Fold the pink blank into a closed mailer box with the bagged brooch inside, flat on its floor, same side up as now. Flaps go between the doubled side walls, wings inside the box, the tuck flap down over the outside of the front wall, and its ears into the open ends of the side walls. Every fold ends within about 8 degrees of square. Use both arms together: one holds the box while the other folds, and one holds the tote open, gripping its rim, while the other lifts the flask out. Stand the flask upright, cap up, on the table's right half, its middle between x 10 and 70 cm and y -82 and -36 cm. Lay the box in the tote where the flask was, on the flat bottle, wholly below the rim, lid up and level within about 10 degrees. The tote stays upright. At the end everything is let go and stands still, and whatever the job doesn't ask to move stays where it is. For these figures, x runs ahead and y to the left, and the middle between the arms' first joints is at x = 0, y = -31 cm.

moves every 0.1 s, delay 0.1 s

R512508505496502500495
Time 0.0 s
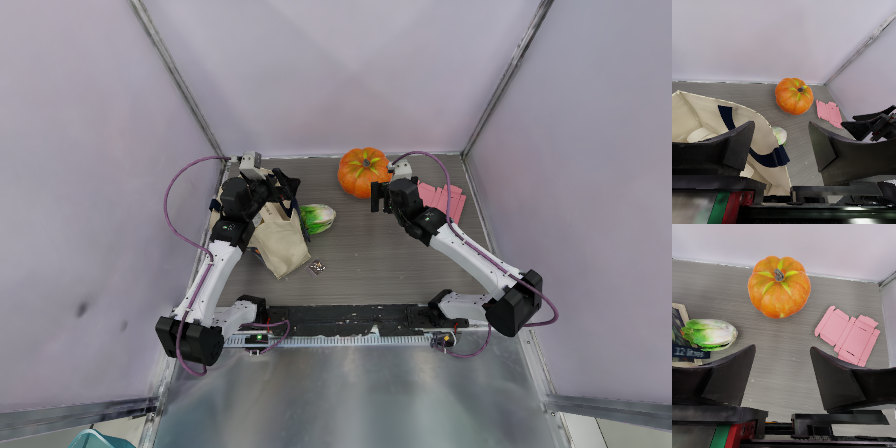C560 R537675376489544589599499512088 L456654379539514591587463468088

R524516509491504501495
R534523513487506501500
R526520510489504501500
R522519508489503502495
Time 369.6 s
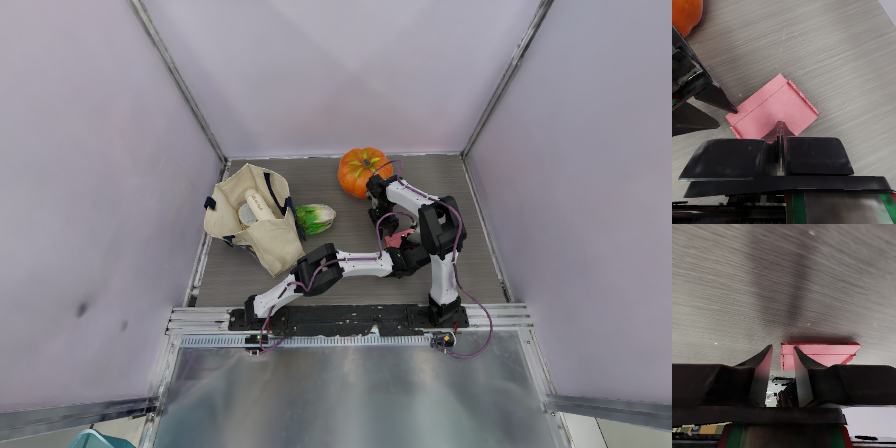C560 R540729366503600495596499529034 L562726354532553578592500462000

R494511512508499504500
R494513511507500503500 L499501498
R494511510505500503500 L500501496
R494510510505500502500 L500501496
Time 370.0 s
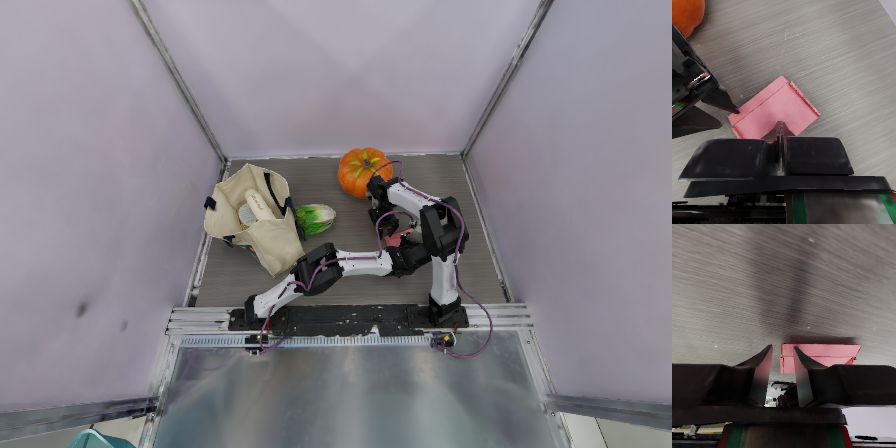C560 R540730367501600498595499530034 L562726355532553579593500462000

R495510508504500502500 L500502496
R496509506504500502500 L500501496
R496506504504500502500 L500502496
R497503503504500502500 L500501496
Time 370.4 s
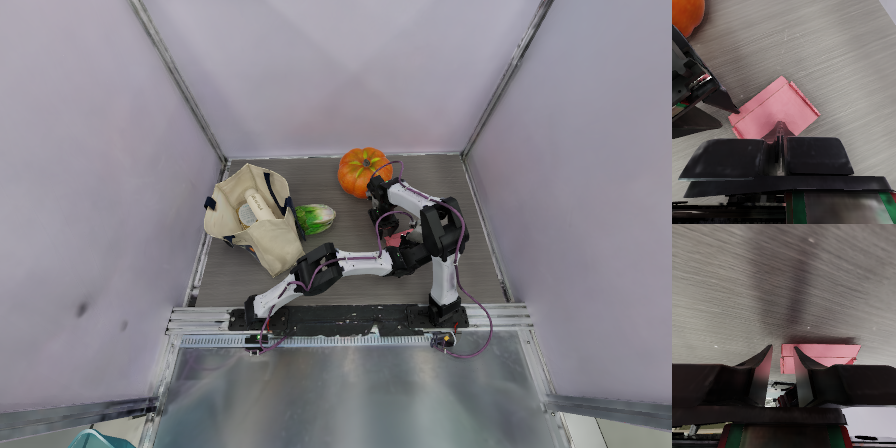C560 R540730367501600499595499530034 L562726355532553579593500462000

R497500501504500502500 L500501496
R498497499503500501500 L500501496
R498497499 L500501496
R498498500 L500501496
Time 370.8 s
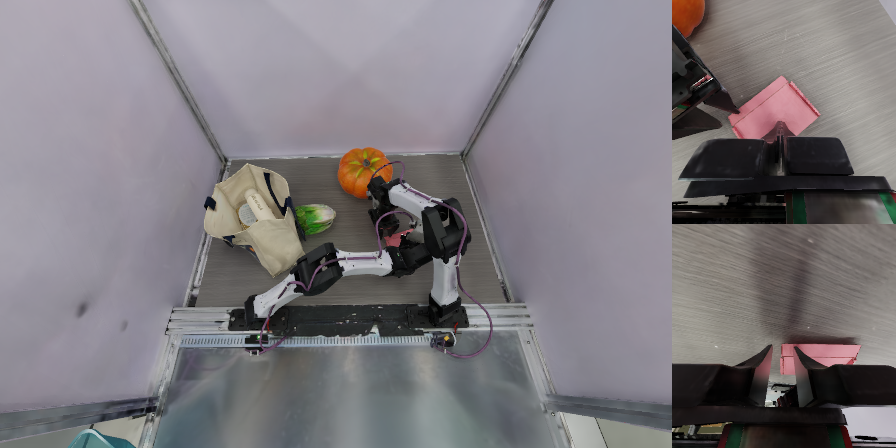C560 R540730367500600501595500530034 L562726355532553579593500462000

R497498501 L500501496
R497498501 L500501496
R497498500 L500501496
R497498500 L500501496
R497498500 L500501496
R497498500 L500501496
R497498501 L500501496
R498498501 L500501496
R499499501 L500502496
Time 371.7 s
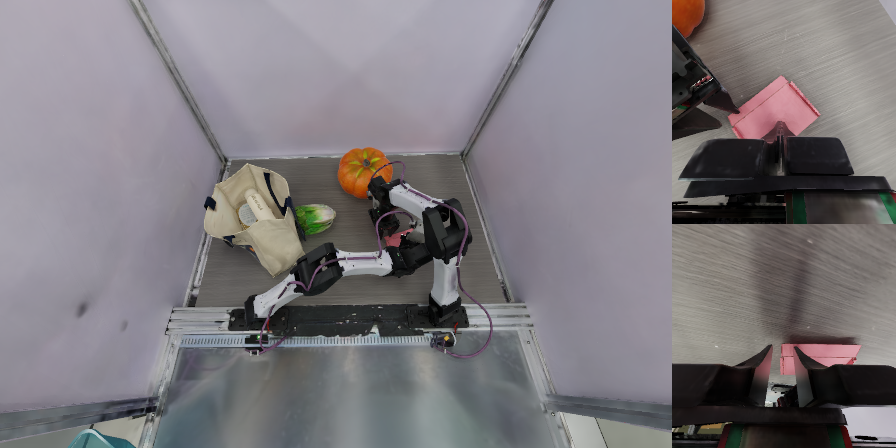C560 R540730367500600502595500530034 L562726355532553579593500462000

L500501496
R499495501 L500501496
R499490501 L500501496
R499487501 L500501496
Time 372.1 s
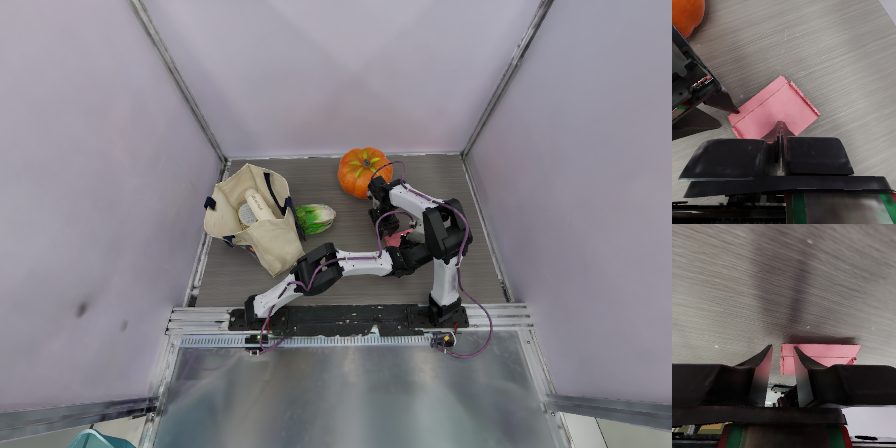C560 R540729367499600502595500530034 L562726355532553579593500462000

R499483501 L500501496
R501482502503501496507 L500501496
R503481504505501492507 L500501496
R504482508508501488513 L500501496
R504482512511500485509 L500501496
R505483515513501483514 L500501496
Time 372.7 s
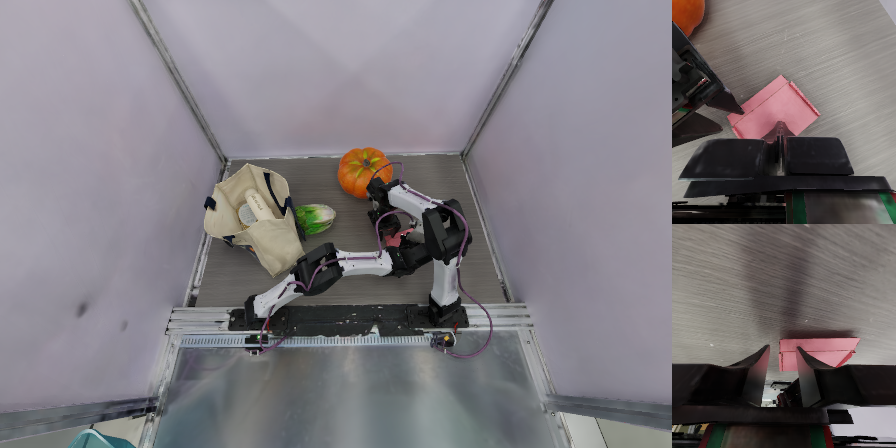C560 R541729365506600502595494530045 L562726355532553579593500462000

R506484516514501482509 L500501496
R508488516513502484510 L500501496
R508492515511502486505 L500501496
R506493514509502490500 L500501496
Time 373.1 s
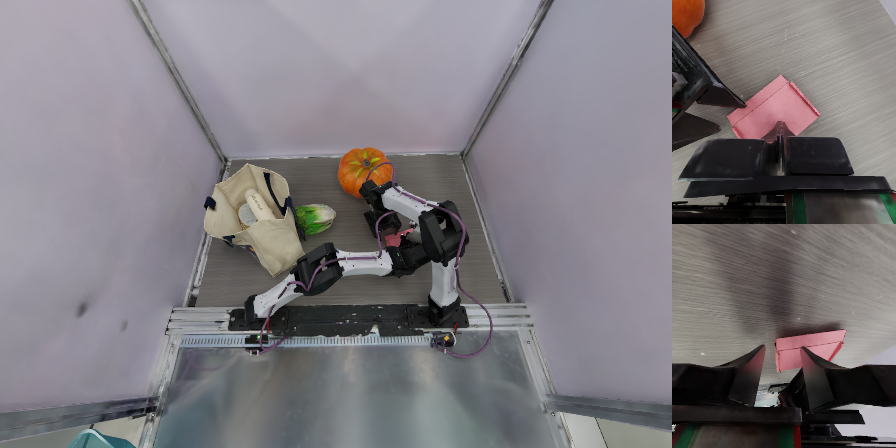C560 R543727366520597511593478530058 L562726355532553579593500462000

R505497512507502493500 L500502496
R503500511505501495500 L500501496
R502504510504501497500 L500501496
R502506509504500497500 L500501496
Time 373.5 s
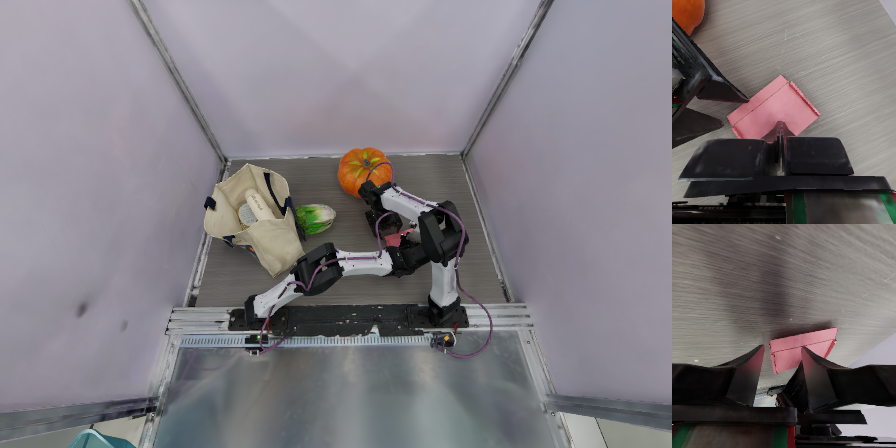C560 R544727367524596514592473528059 L562726355532553579593500462000

R503506508503500497500 L500501496
R503504507502500497500 L500501496
R503502507502500497500 L500501496
R503502507502500497500 L500501496
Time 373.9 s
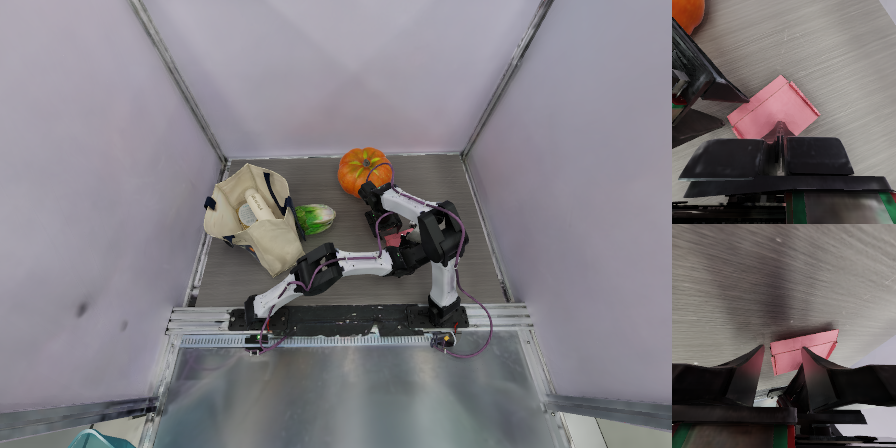C560 R544728368524596514592473527059 L562726355532553579593500462000

R503502506502500496500 L500501496
R502502506502500497500 L500501496
R501501505 L500501496
R500499504 L500501496
R499497504 L500501496
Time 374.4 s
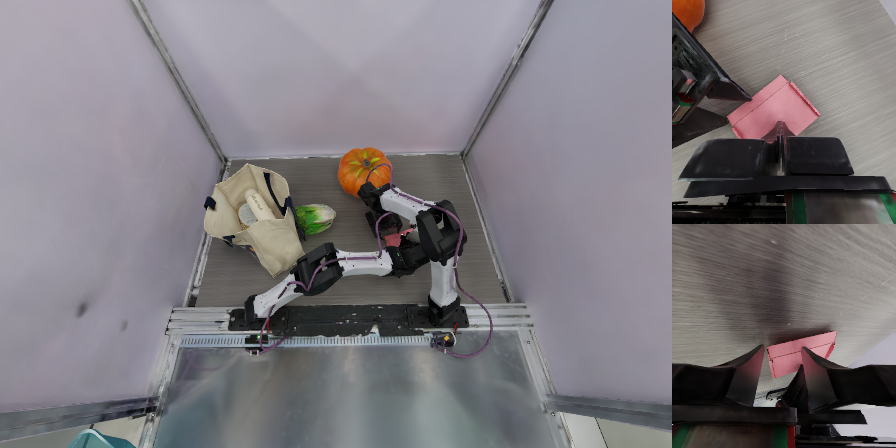C560 R545729368527595515591470527059 L562726355532553579593500462000

R498497503 L500502496
R498497503 L500502496
R498497502 L500501496
R498497502 L500501496
R498498502 L500501496
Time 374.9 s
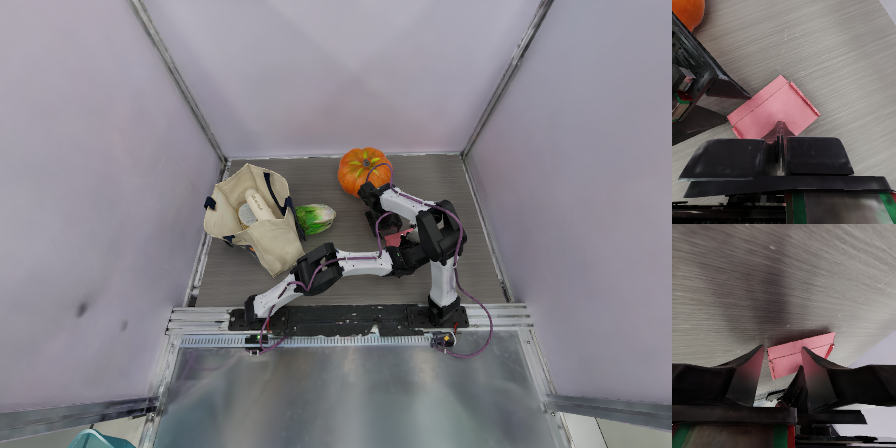C560 R545729369527595516591469527059 L562726355532553579593500462000

R499498501 L500501496
L500501496
L500501496
L500501496
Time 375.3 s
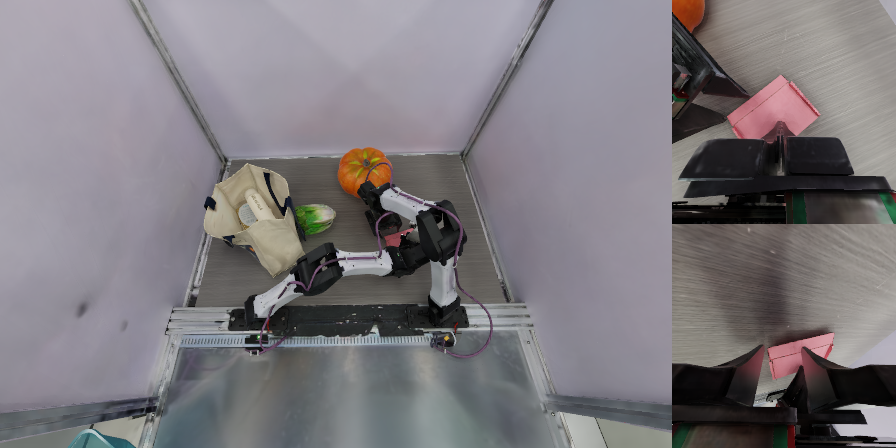C560 R545729370527595517591469527059 L562726355532553579593500462000

R501502500 L500501496
R503504500 L500501496
R504504501 L500501496
R506504501 L500501496
R505503499 L500501496
R506501499 L500501496
R505498499 L500501496
R505496499 L500501496
R504493499 L500501496
R504490500 L500502496
R504487499 L500501496
R505486497 L500501496
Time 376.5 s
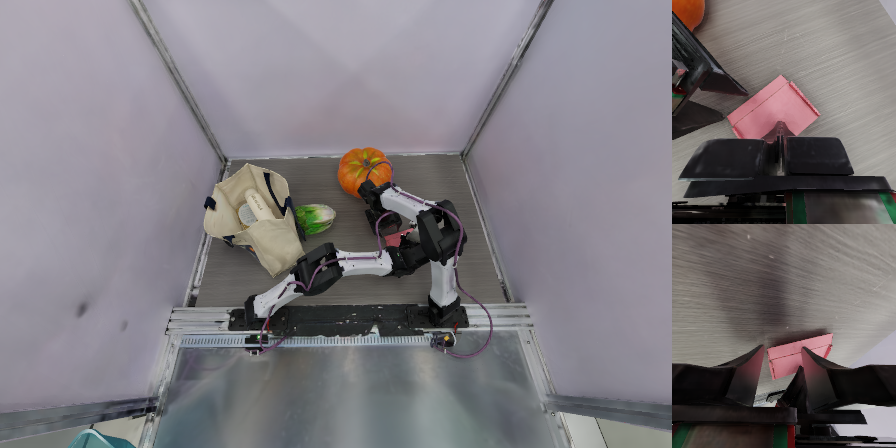C560 R545728371526595518592470526059 L562726355532553579593500462000

R505485495 L500501496
R506484493 L500501496
R505483493 L500501496
R505482493 L500501496
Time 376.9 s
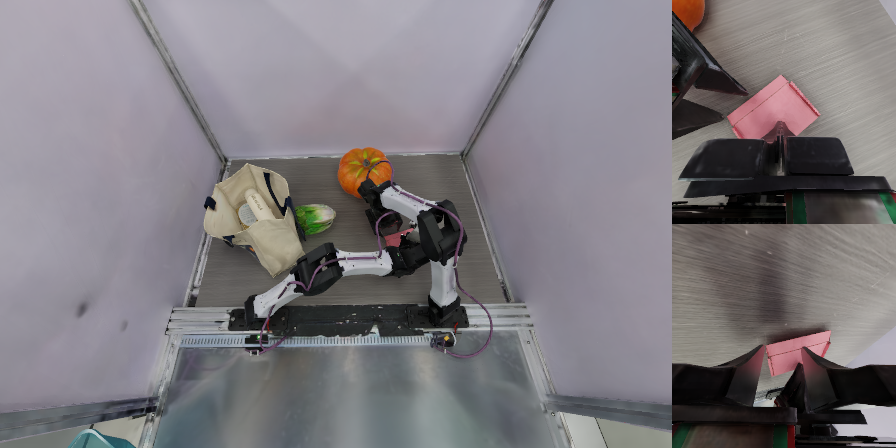C560 R545726370527595516591469527059 L562726355532553579593500462000

R504484494 L500501496
R503487495 L500501496
R503489496 L500501496
R503491496 L500501496
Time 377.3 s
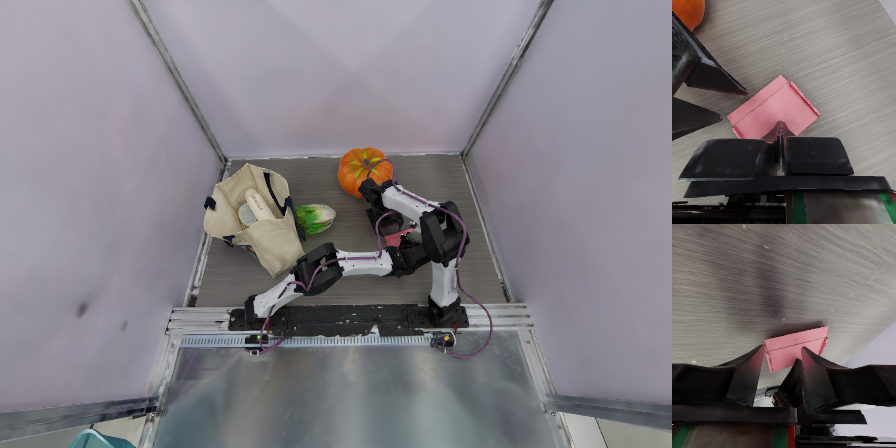C560 R545724369527595516591469527059 L562726355532553579593500462000

R503491497 L500501496
R502492497 L500501496
R502495498 L500501496
R502499498 L500501496
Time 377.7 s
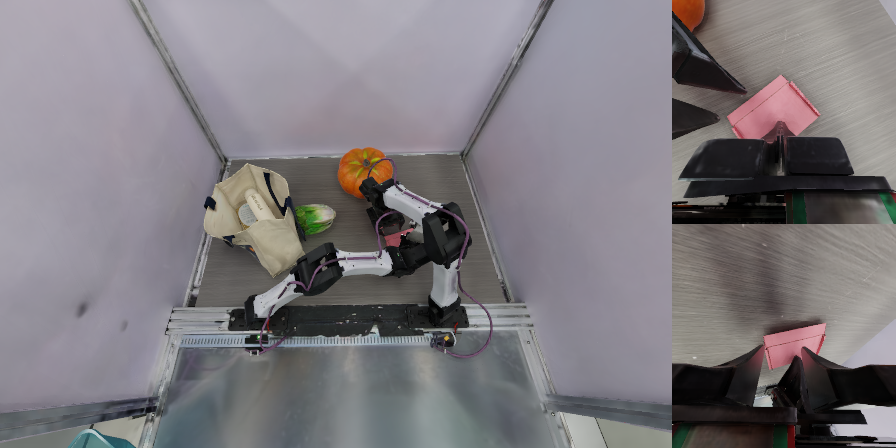C560 R546722369527595517591470527059 L562726355532553579593500462000

R501502498 L500501496
R501502499 L500501496
R501502499 L500501496
R501502499 L500501496
R501502499 L500501496
R500502499 L500501496
R500502499 L500501496
R500502499 L500501496
R500502499 L500501496
R500502499 L500501496
R500502499 L500501496
R500502499 L500501496
R500502499 L500501496
R500502499 L500501496
R500502499 L500501496
R500502499 L500501496
L500501496
L501501496
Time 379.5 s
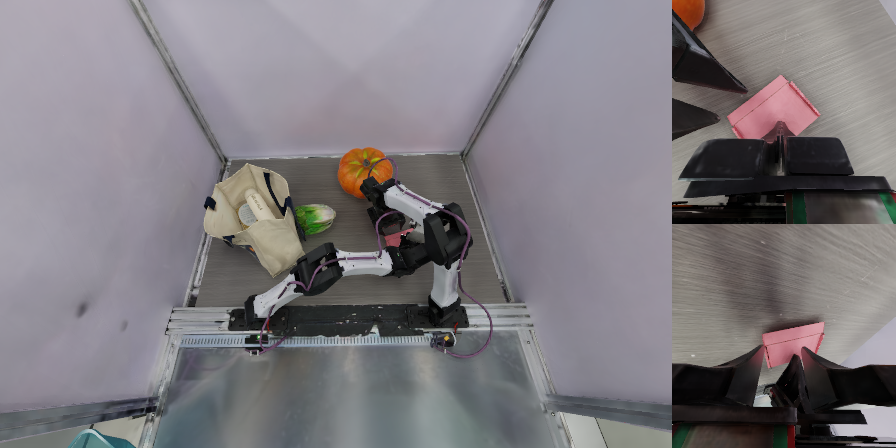C560 R546722368527595517591469527060 L562726355532553579593500462000

L500501496
L500501496
R496507502 L501501496
R493513503 L500502496
R493518503 L500501496
R493521503 L500501496
R495522503 L500501496
R495519504 L500501496
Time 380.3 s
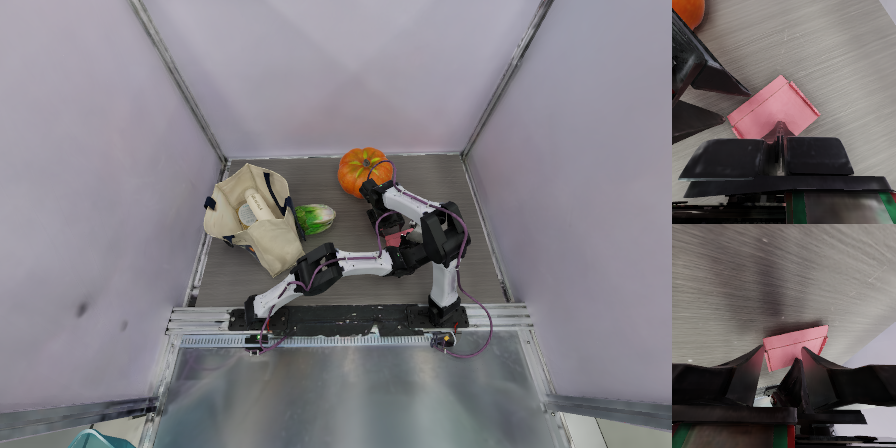C560 R546725368527595516591469528060 L562726355532553579593500462000

R495515504 L500501496
R497512504 L500501496
R498512504 L500501496
R501511504 L500501496
